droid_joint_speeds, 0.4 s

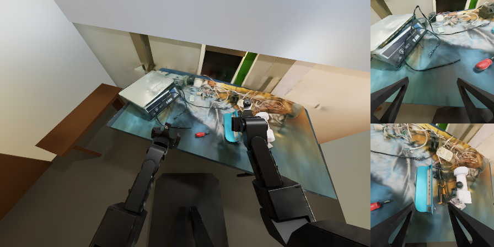R joints 2 13 10 -114 9 -16 80, 483 -271 175, 54 -30 -79, -14 -95 27, 69. L joints -14 -4 -15 104 -10 -2 -32, 467 111 109, 83 -16 -54, -30 -94 -17, 99. Torso joints 20. Base. Camera 218 24 632, 50 -1 -87, -1 -100 0

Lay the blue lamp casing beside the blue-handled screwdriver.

[0.00, 0.00, 0.00, -0.01, 0.00, 0.00, 0.00, 0.30, 0.00, 0.00, 0.00, 0.00, 0.00, 0.00, 0.00, 0.01, 0.000, 0.000, 0.000, 0.000]
